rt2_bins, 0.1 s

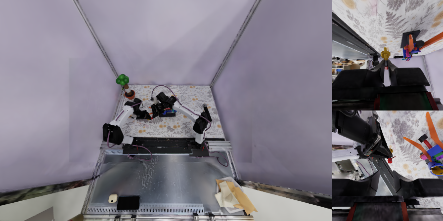R 209 95 212, -5 69 -72, 65 -53 -55, 45. L 214 152 147, -4 -42 -91, 99 -12 2, 9. Camera -175 -4 972, 50 0 -87, 1 -100 0

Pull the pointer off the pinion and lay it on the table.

0 128 128 128 128 128 128 123 128 128 128 128 128 128 255
